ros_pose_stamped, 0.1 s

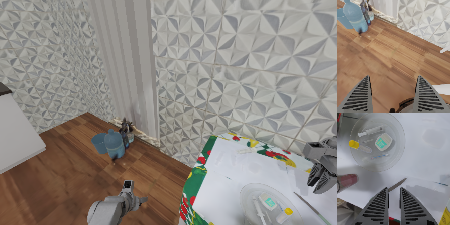R 363 -588 116, -15 5 -99, 95 -28 -15, 29. L 442 218 -152, 51 -2 -86, -1 -100 2, 119. Base. Camera 47 23 692, 84 1 -54, 0 -100 0
right_pose: {position: {x: 0.3632, y: -0.5878, z: 0.1156}, orientation: {x: -0.798, y: -0.598, z: 0.044, w: 0.064}}
right_gripper: {position: 0.0291}
left_pose: {position: {x: 0.4419, y: 0.2178, z: -0.1518}, orientation: {x: 0.965, y: -0.002, z: 0.262, w: 0.011}}
left_gripper: {position: 0.1190}
base: {forward: 0.0000, left: 0.0000, turn_left: 0.000}

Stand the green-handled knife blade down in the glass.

right_pose: {position: {x: 0.3624, y: -0.6022, z: 0.1039}, orientation: {x: -0.847, y: -0.526, z: 0.057, w: 0.049}}
right_gripper: {position: 0.0300}
left_pose: {position: {x: 0.4417, y: 0.2178, z: -0.1518}, orientation: {x: 0.965, y: -0.002, z: 0.262, w: 0.011}}
